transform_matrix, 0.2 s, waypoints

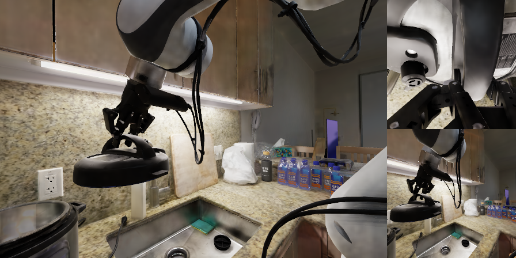R 479 199 375, 49 9 -87, -17 98 1, 28. Camera 52 377 407, 68 -73 0, -73 -68 -1
matrix: -0.856 -0.173 0.487 0.479 -0.146 0.985 0.095 0.199 -0.496 0.010 -0.868 0.375; gripper: 0.028

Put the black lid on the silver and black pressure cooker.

matrix: -0.844 -0.221 0.488 0.486 -0.183 0.975 0.125 0.218 -0.504 0.016 -0.864 0.370; gripper: 0.000
